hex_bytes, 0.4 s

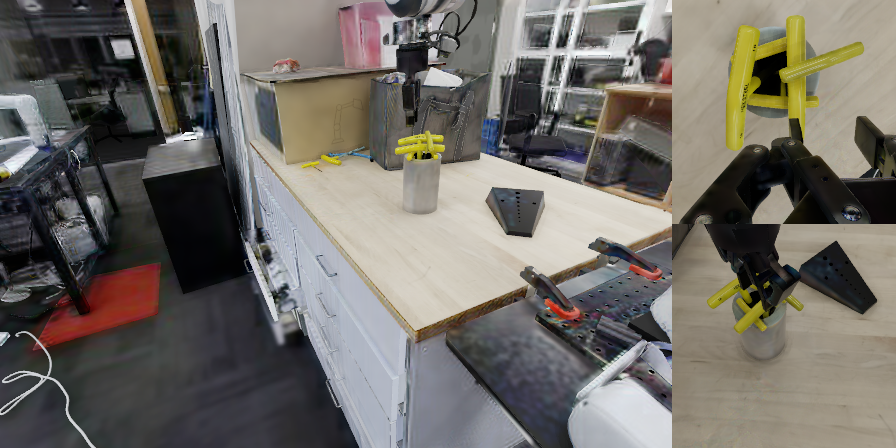R 180 190 877, 4 100 -1, -34 0 -94, 45. Camera 448, -3 47 88, 100 7 0

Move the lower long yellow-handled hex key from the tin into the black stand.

7A77C88187F37F77BE7B1
